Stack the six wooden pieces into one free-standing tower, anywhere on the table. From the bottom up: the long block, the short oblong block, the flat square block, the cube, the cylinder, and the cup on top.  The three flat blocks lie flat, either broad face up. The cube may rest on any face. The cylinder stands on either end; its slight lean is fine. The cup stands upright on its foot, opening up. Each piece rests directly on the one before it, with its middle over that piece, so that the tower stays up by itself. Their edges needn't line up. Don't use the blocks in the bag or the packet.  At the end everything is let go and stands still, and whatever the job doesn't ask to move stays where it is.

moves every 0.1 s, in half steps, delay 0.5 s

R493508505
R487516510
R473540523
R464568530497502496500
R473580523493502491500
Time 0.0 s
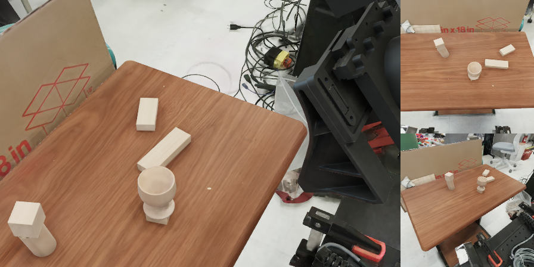C547 R524582320437568538551500586073

R479600523490502485500
R476604527492504487500
R471606533492504487500
R474616529490504485500
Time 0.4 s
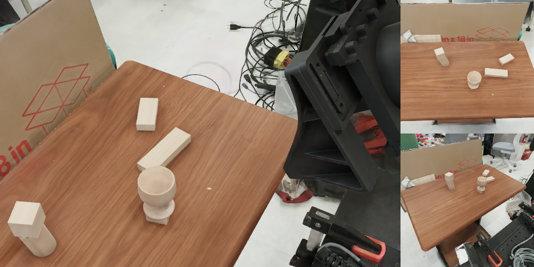C547 R519579323433563540551499586073

R474618531490504487500
R476614529490504487500
R478618529490504485500
R480614528490506487500
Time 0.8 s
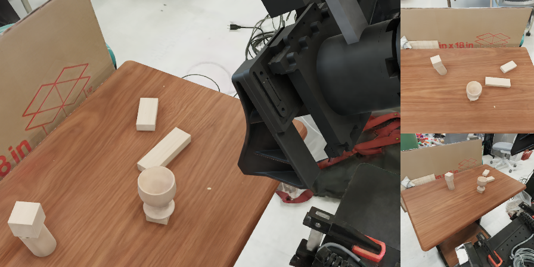C547 R511586328433561541552499586073

R480604526491506489500
R491584519491504489500
R494572515491504491500
R494562517493504493500
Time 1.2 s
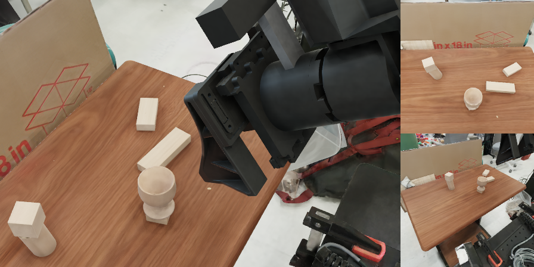C547 R504597335433562542552499585073

R490556517495504493500
R492552515495504493500
R492544515495504495500
R492538513495504495500
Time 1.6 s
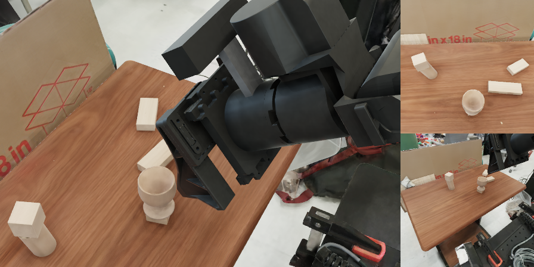C547 R499608338435564541553500585073

R494536513497504496500
R494536513496504497500
R494540513495504495500
R499540510495504495500
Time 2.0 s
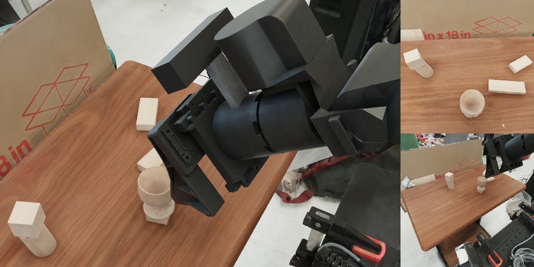C547 R497613340436565541553500585073

R501536508495504495500
R503530504495504495500
R505530505495504495500
R505530505495504495500
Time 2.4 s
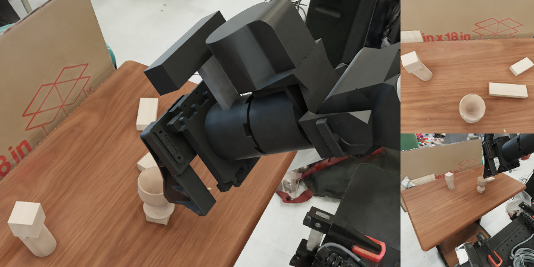C547 R495614342435564541553500585073

R505530505495504493500
R506526503497502496500
R504516503
R504506503
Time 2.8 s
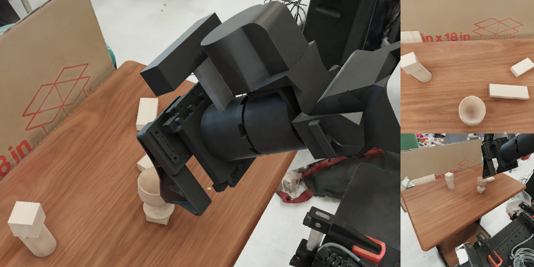C547 R494615342435564541554500584073

R504506501
R502506498
R502506498
R502506498
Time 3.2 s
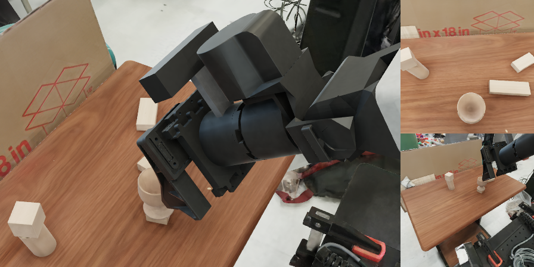C547 R494618343437566540554500584073

R502506498
R502506498
R504504499
R502504498
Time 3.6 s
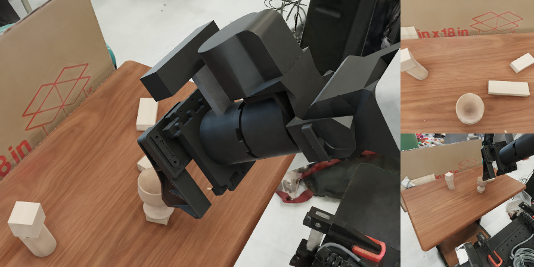C547 R494618343437566541555500584073

R502504498
R502502498
R496506503
R489508509
R471518522502500502500
R451516536503502506500
R442514543505502507500
R444514543503502506500
R457512535
R468510528501500504500
R480504517502500502500
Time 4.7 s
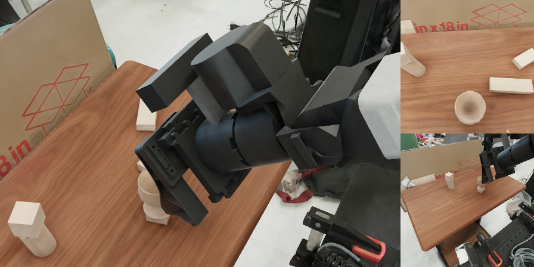C547 R493623344438568540555500584073

R482498514502500502500
R485492510
R485490510502500502500
R485486510
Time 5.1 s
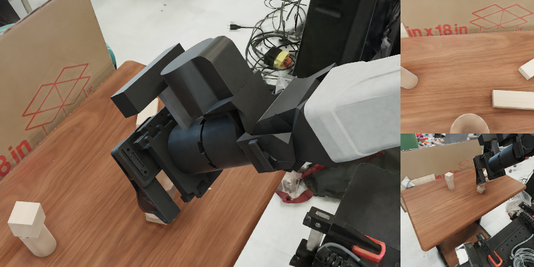C547 R486630349438567541555500584073

R487484508
R489484507501500504494
R489484507501500504494
R489484507501500504488
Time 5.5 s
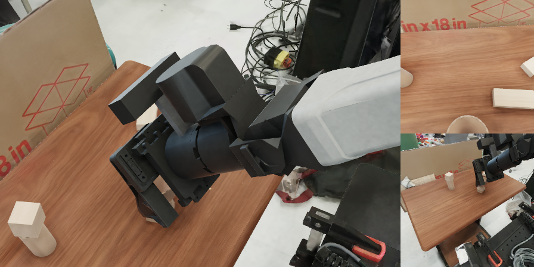C547 R486633349439568540555500583073

R489484507501500504488
R489484507501500504488
R491488505502500502488
R496496501500500500488
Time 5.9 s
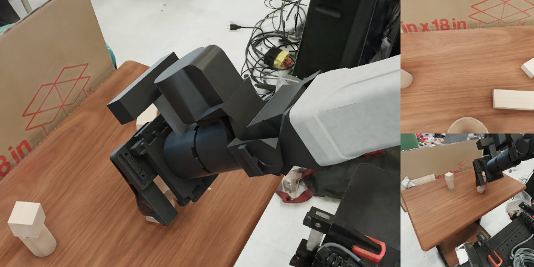C547 R486633350439568540555500583067

R500500500500500500488
R500502500500500500494
R500502498500500500494
R496458501505500507494
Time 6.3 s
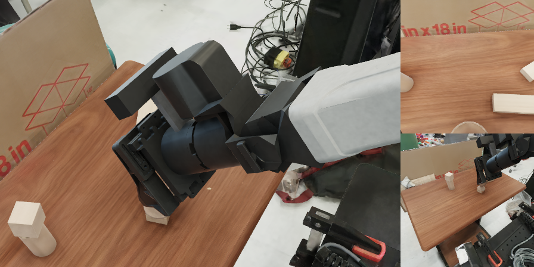C547 R484631350438567541555500583049

R491416505510500515504
R491396507512500518500
R491378507513500520500
R505402527510506515500
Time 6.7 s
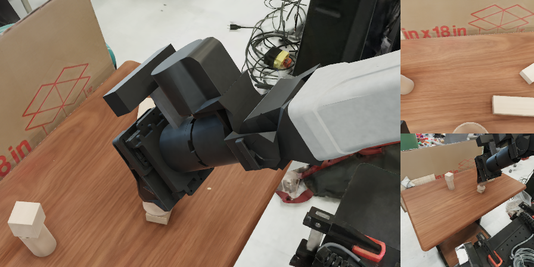C547 R484631351438567541555501583044

R518436547507510509500
R534470565502514502500
R541488574498516498500
R536498575497516496500
R523508552497510496500
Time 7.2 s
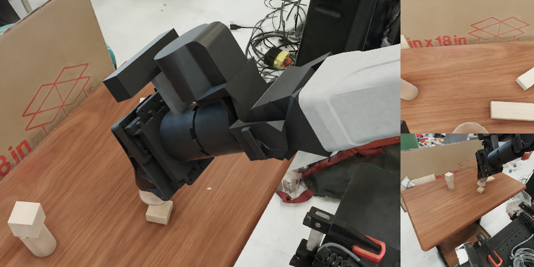C547 R483624351435563543555501583044

R526514550497510496500
R529512556497510496500
R535506571497514496500
R527500556498510498500
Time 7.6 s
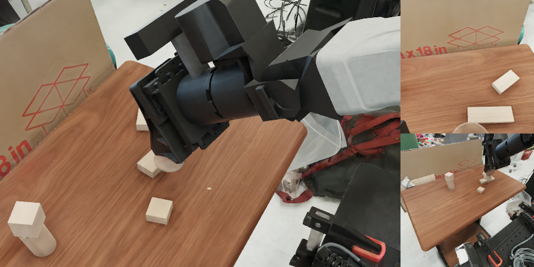C547 R489620362439563548563501578044

R527502556502510500500
R527506558502510500500
R532510567500512500500
R527508552500510500500
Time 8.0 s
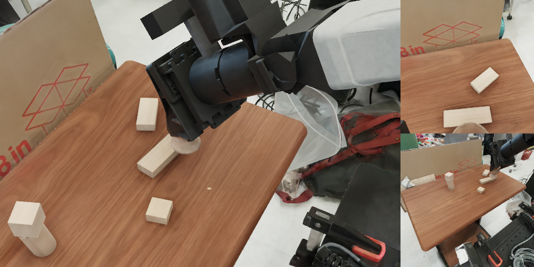C547 R494622372445567550568501573044

R529510552500510500500
R526512550500510500500
R520514549500508500500
R520514535500506498500
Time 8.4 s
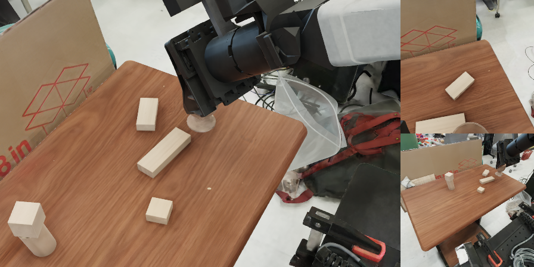C547 R499623382449567554574501568044

R513520524
R506524515
R502526512
R503520510
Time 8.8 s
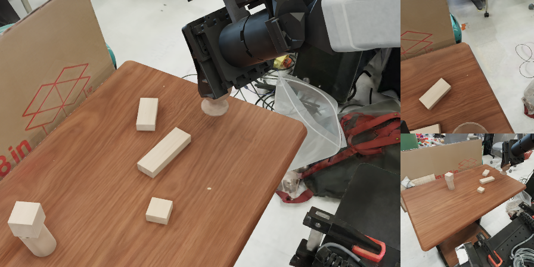C547 R504625392453567558578501562044

R503516506
R501516504
R500520500
R503528496
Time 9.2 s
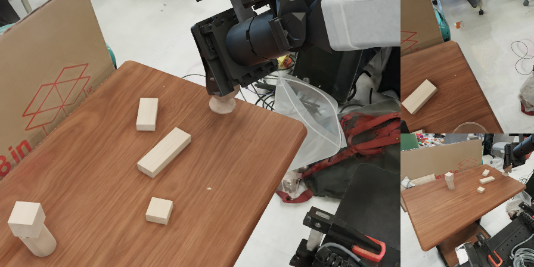C547 R507629396455568558580501560044

R505532493
R505534493
R507530491
R508528489
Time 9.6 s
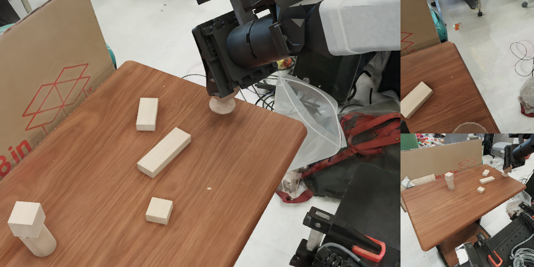C547 R507630398455566560580501560044

R508526489
R508524489
R508524489
R508524489
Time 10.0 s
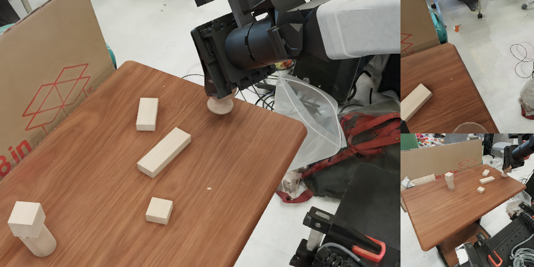C547 R506631398455565560580501560044

R508524489
R507520491
R505510495
hold
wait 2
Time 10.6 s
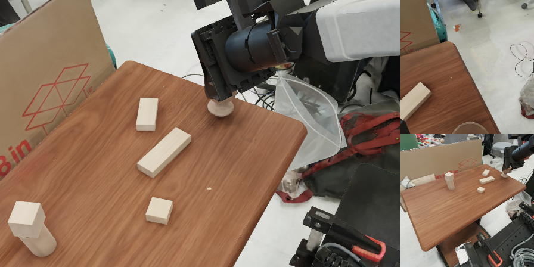C547 R507633398455566560580501560044

hold
R498498500500502502531
R500498500500502502531
R500498500500502502521
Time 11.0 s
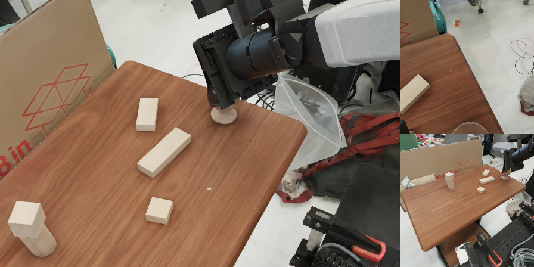C547 R508635397456568559580500560044

hold
hold
R498496502
R495448505507502507500
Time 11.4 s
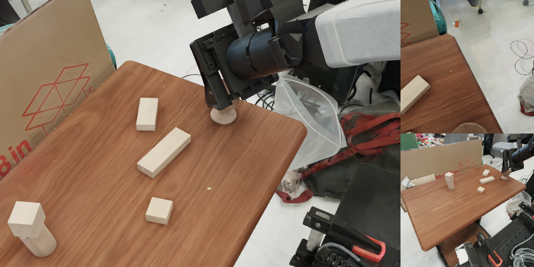C547 R508635397456567559580500560064

R490400511515500512500
R489372511518502515500
R488346513522504517500
R468362496522510517500
R451396475520514517500
R437450461515520512500
R426490446509522507500
